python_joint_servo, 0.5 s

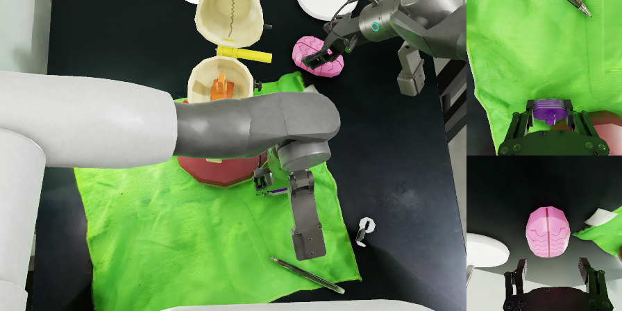R joints 76 31 -107 -56 -114 -25 -32, 572 -142 55, 26 45 -85, -83 55 4, 71. L joints -79 -1 116 -79 4 3 -64, 325 -63 22, 0 0 -100, -18 98 1, 39. Camera 105 19 891, 30 -1 -95, -3 -100 0
right.servo_j([1.335, 0.540, -1.873, -0.981, -1.987, -0.441, -0.554])
right.gripper.move(0.071)
left.servo_j([-1.381, -0.012, 2.025, -1.374, 0.074, 0.052, -1.108])
left.gripper.move(0.039)

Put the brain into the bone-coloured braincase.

right.servo_j([1.333, 0.524, -1.890, -0.977, -2.020, -0.426, -0.530])
right.gripper.move(0.072)
left.gripper.move(0.000)
